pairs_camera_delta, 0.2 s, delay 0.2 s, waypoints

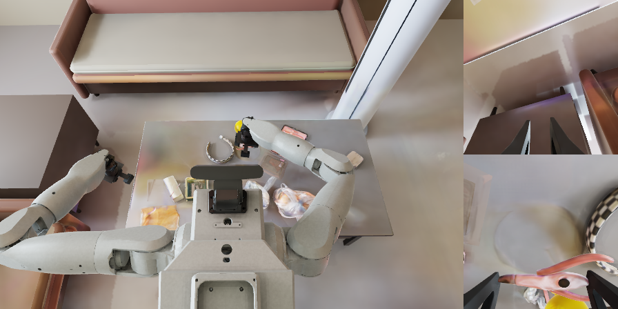R 79 -47 1497, 2 41 91, -99 -11 7, 75. L -559 112 1366, -14 44 89, -38 80 -46, 18. Camera 1382, -1 -50 -86

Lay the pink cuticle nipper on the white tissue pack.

R: position x=-114 y=+42 z=-34 rotation rx=+0.2 ry=-5.3 rz=-9.2 grip=-40 | L: position x=+0 y=+0 z=+0 rotation rx=+0.1 ry=+0.1 rz=+0.2 grip=-1
